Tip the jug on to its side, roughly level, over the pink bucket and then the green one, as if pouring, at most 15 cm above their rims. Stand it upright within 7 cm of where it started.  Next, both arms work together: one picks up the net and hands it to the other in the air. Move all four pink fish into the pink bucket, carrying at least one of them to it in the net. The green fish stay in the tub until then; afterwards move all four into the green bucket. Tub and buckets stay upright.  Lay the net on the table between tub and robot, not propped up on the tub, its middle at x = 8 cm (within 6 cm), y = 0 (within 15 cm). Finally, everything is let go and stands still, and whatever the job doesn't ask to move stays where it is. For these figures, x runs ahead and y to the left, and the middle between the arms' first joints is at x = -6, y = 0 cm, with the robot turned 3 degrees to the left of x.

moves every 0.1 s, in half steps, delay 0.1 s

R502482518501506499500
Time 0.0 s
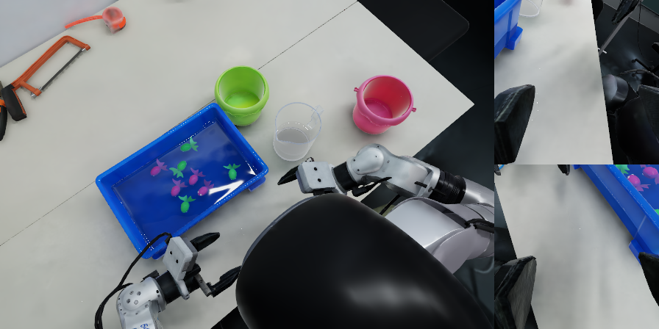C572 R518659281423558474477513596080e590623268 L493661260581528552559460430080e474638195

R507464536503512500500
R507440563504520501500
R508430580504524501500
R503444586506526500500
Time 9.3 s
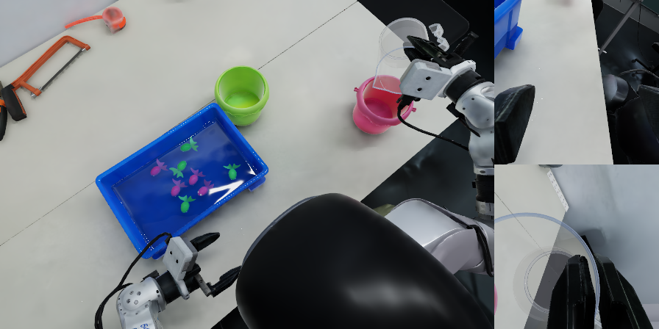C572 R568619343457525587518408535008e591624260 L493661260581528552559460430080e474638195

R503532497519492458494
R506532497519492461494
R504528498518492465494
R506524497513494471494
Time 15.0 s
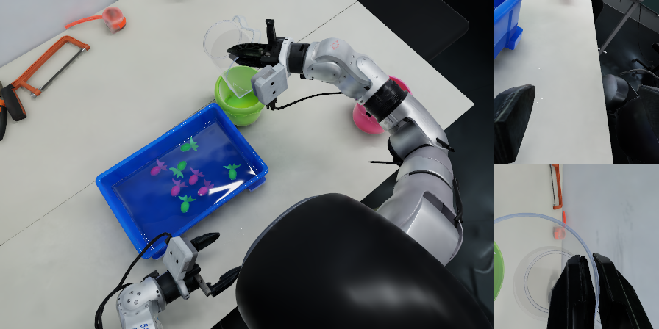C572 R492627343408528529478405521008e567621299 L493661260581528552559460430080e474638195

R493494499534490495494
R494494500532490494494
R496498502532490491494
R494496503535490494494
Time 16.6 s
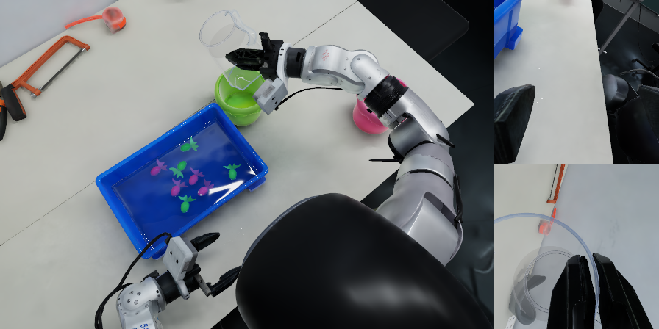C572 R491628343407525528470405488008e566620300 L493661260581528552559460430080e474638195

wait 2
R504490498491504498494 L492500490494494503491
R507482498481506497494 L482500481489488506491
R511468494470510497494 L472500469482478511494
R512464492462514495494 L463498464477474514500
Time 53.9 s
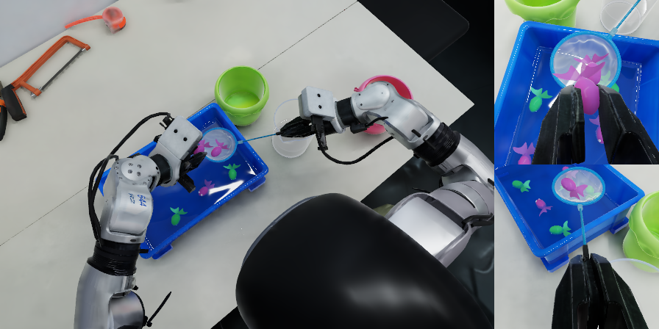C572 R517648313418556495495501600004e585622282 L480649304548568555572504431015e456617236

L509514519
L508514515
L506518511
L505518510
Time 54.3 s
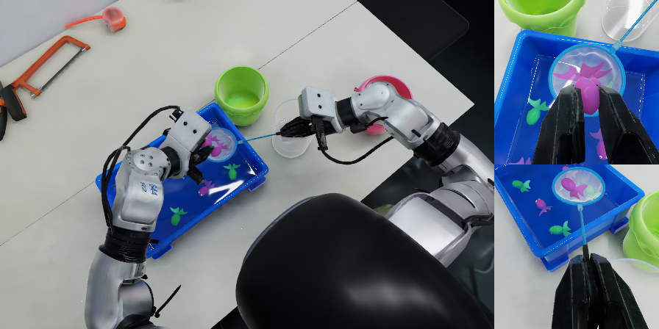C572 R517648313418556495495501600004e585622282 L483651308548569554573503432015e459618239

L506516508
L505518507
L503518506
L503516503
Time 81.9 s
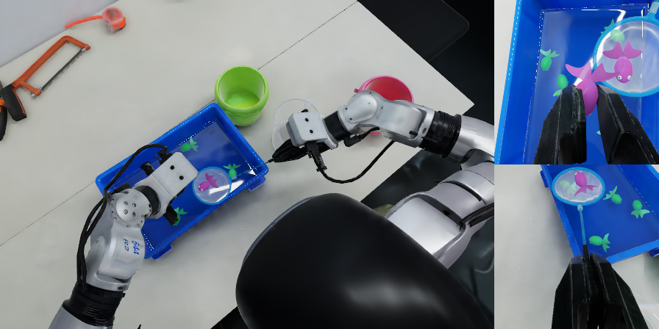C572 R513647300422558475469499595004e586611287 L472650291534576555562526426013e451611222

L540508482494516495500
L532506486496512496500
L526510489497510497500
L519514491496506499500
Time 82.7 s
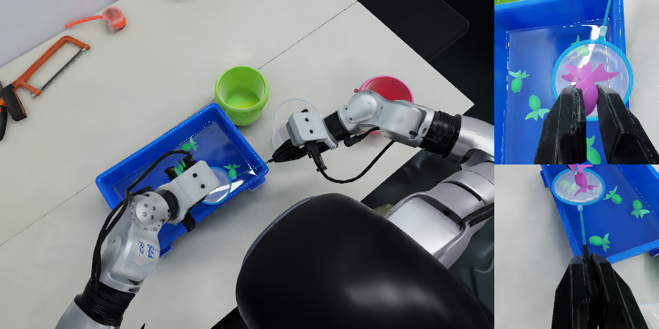C572 R513647300422558475469499595004e586611287 L481652288543576549555521419013e451613223

L508516494
L504514496
L501510496
L497506497499500501514
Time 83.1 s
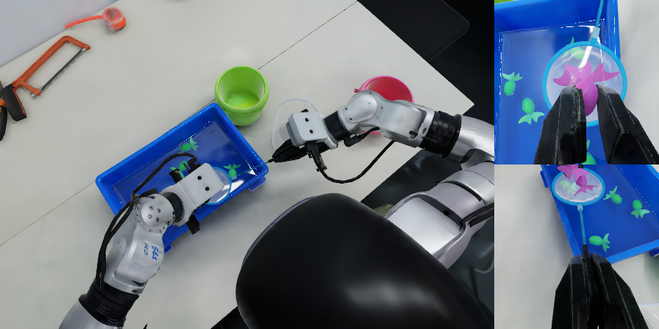C572 R513647300422558475469499595004e586611287 L483653287544576548555521419013e451614223

L497506497499500501513
L497506497499500501508
L497506497
L499504499
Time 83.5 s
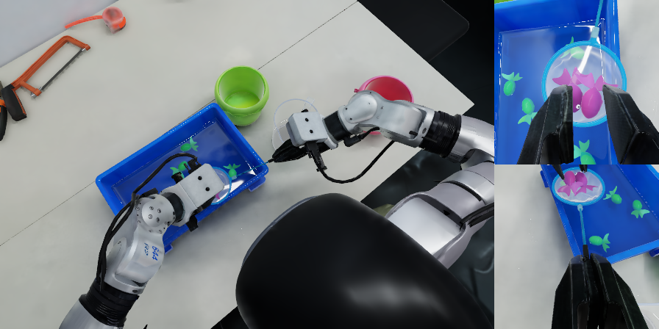C572 R513647300422558475469499595004e586611287 L483653287544576548554521419025e451614223

hold
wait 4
L500476500500500500506
L500452500500500500506
R504498504500502500497 L501456499
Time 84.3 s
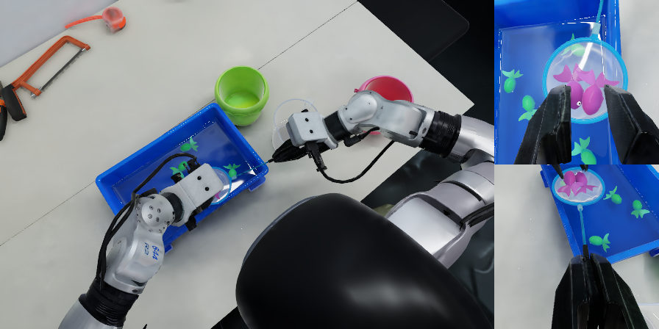C572 R513647300422558475469499595004e587611287 L482652287542577548554521419029e451613223

R512494508500506500497 L504476498
R527486521501512501497 L504494498
R537476531500516503497 L503494500
R546466542502520504497 L487512515504494501500
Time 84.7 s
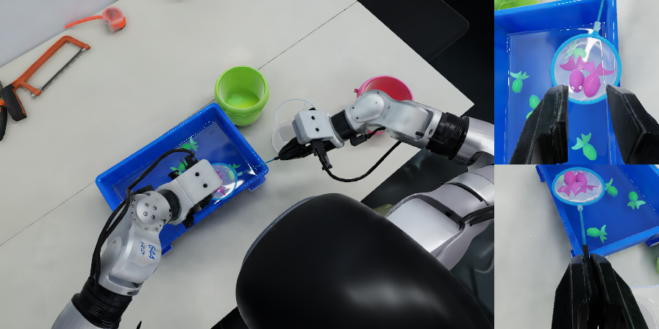C572 R516647302422559479474500597004e588609285 L482648287542577548554521419031e451611223

R551460551502524504497 L469528528509486505500
R540466542503520506497 L466532531510486507500
R537468539502520504497 L458538535510482509500
R539472538500520503497 L455542540512482511500
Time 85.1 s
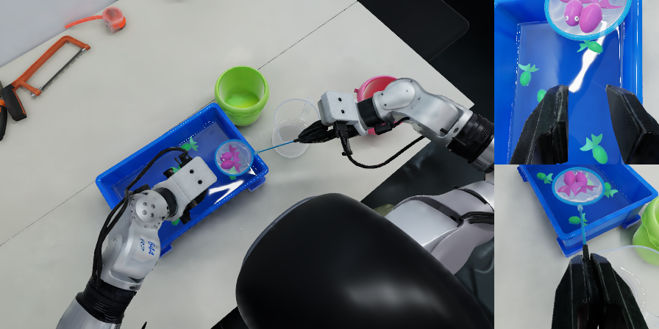C572 R525642308420558489486499599004e592607279 L478652290537576553559524423031e451614224

R545472540500522503497 L450550544512478514500
R546474542500522503497 L447550544513478515500
R547478543500522503497 L444552544513478515500
R546480542499522501497 L444550544515478513500
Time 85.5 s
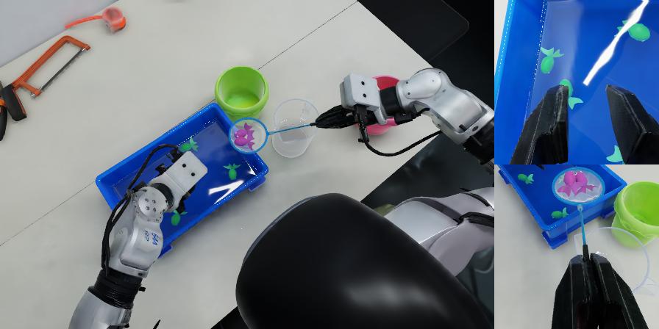C572 R532638315419558499498498600004e594607276 L470661298525574562567533433031e453618226

R553484548499526501497 L462530527510486509500
R559486554499530501497 L481512512504494504500
R545490540499524501497 L494500503
R550494537500526500497
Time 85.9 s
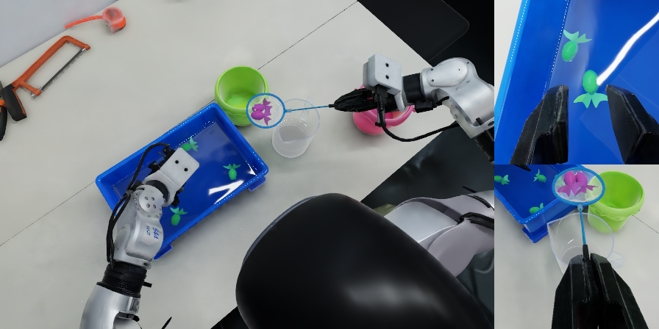C572 R541636323419558511512498599004e594606274 L464666302517572567570539441031e455622227

R558496537500528500497
R576496526499536499497 L503498503
R585494507498540496497
R561492498498528496497
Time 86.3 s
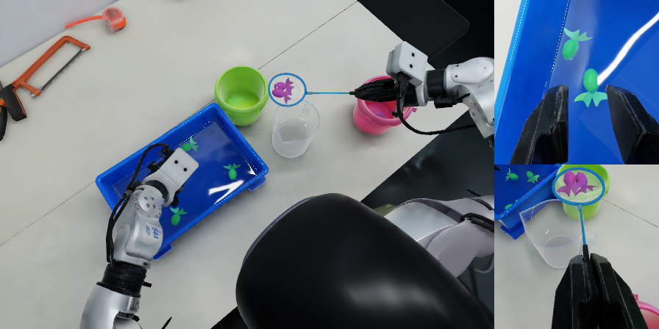C572 R552636327422558525530500595004e595606271 L464667302517572567570539441031e455622227

R555488490501526496497
R561492483500528494497
R561496480498528496497
R558494480500528494497
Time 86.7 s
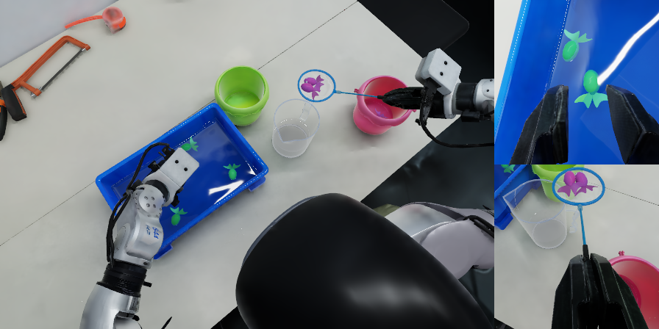C572 R563635324430561537546500589004e597605261 L465666302517572567570539441031e455622227

R565498478497534494497
R556500480497528494497
R556502483498528496497
R560506481497530494497
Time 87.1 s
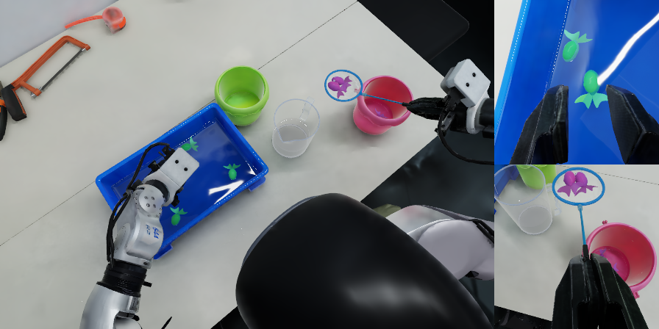C572 R573636320439563548561499579004e597604253 L465666302517572567570539441031e455622227

R556508483496528496497
R547506486496524496497
R543506488497522494497
R545508486497522494497
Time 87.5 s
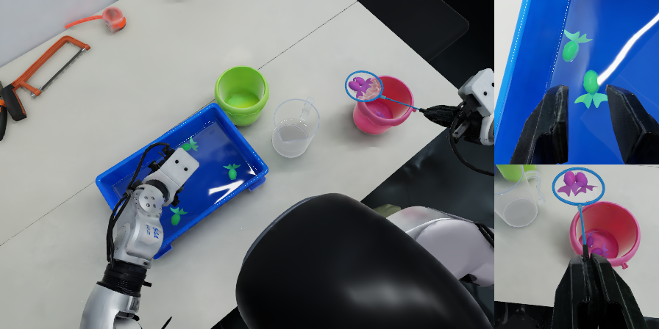C572 R581637318447565555572499570004e596604248 L465666302517572567570539441031e455622227

R539506490496520496497
R532506491496516496497
R525504493497512497497
R525502493498510496497
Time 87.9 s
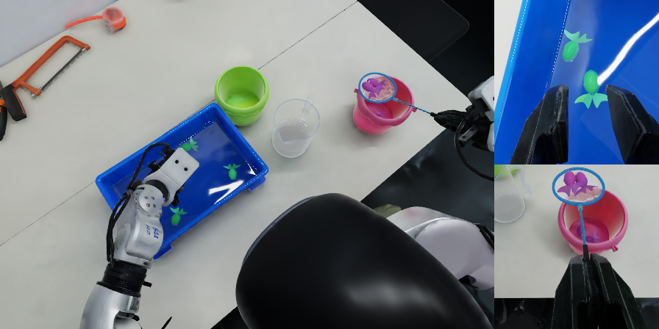C572 R586638316453566558578499563004e596604246 L465666302517572567570539441031e455622227

R525502493498512496497
R528502493498512496497
R529504491497514497497
R526504492496512496497
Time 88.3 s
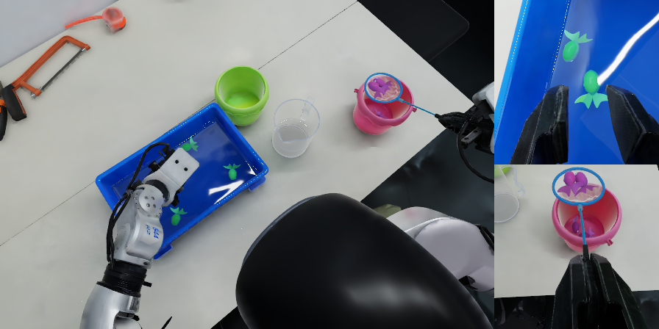C572 R588638316456567560580499560004e595604244 L465666302517572567570540441031e455622227

R521502495496508496497
R515500495498506496497
R512498495
R512498495
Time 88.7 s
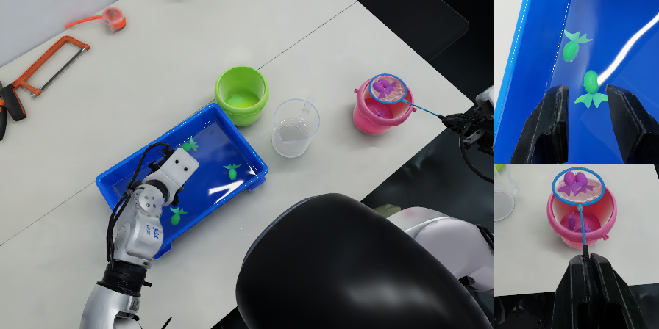C572 R590639315458567561582499557004e595604244 L465666302517572567570540441031e455622227

R511498497
R508500497
R504500498
hold
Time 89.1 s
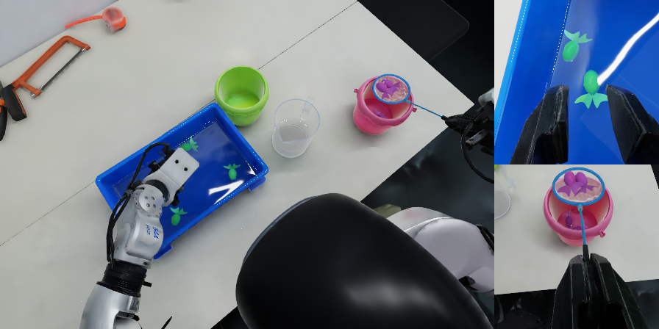C572 R591639315460568561583498556004e595603244 L465666302517572567570540441031e455622227

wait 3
R499506501497498497497
R499512504495496493497
R496522507492494488497
R495528509491492483497
R495530509493490481497
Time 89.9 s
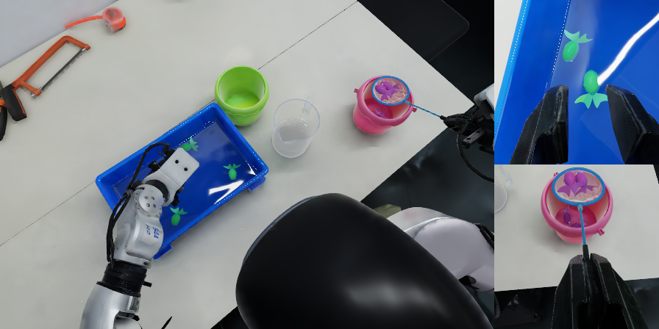C572 R591640316462571559582496557004e596603245 L465666302517572567570540441031e455622227

R495528509498486479497
R495522509504480474497
R493516510510474471497
R495514509514470470497
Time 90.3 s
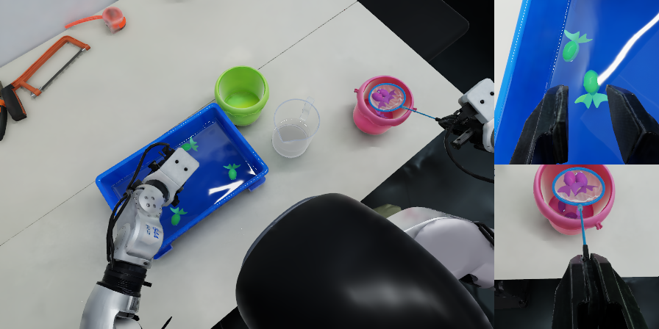C572 R591644317468576556576485563004e596603247 L465666302517572567570540441031e455622227

R493512507515468468497
R495510506517468467497
R495510506517468467497
R496508504518468468497
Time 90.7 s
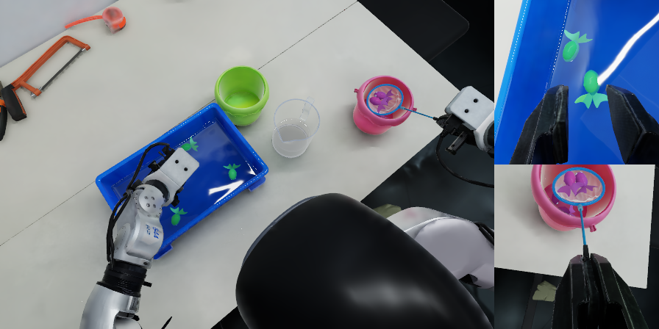C572 R591646319473577558560466572004e596603247 L465666302517572567570540441031e455622227

R494506503518468468497
R496504502520468469497
R497502503520466469497
R497502503520466469497
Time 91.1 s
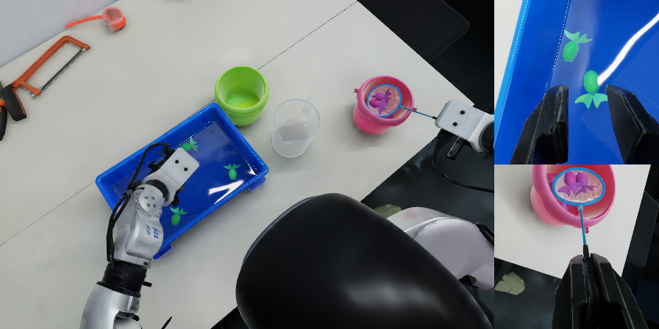C572 R592646320477575562538448576004e596604246 L465666302517572567570540441031e455622227

R499502501520468469497
R496502502520468472497
R496502502520466472497
R494502503520466472497
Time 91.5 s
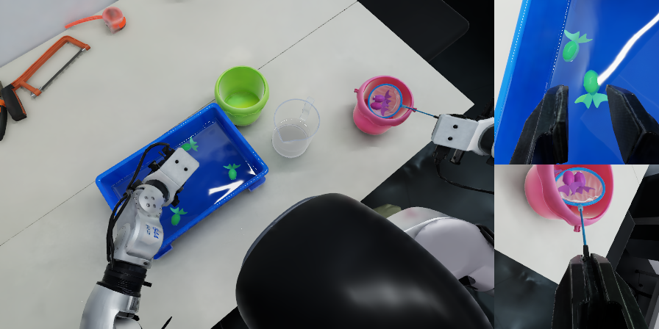C572 R592645320478571567513434574004e595605245 L465666302517572567570540441031e455622227

R494502500518468471497
R494502500518468471497
R494502500520468472497
R494500503520468472497
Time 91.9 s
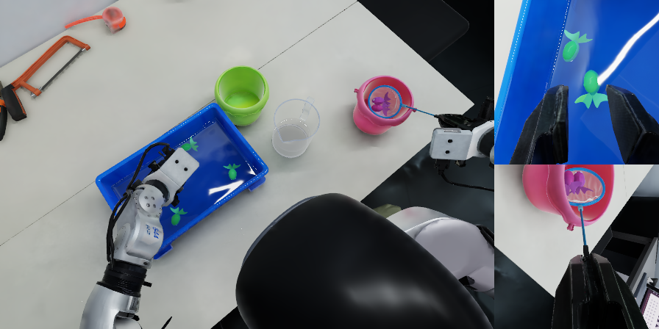C572 R592645321478567571487426566004e595605244 L465666302517572567570540441031e455622227

R494500503521468471497
R494498503520468469497
R494498503520468469497
R496498502518468471497
